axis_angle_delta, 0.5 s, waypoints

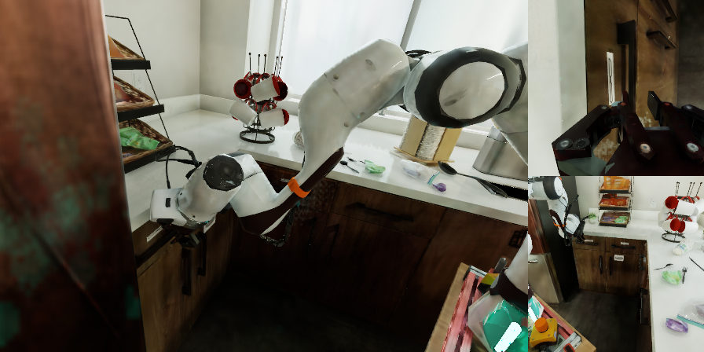R 682 413 -68, 62 2 -79, -73 -36 -58, 31. Camera 152 653 389, 61 -67 -42, -69 -71 12

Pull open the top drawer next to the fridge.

position: 3.8 0.1 -4.9; rotation: -0.26 -0.91 0.33 0.5; gripper: 3.0
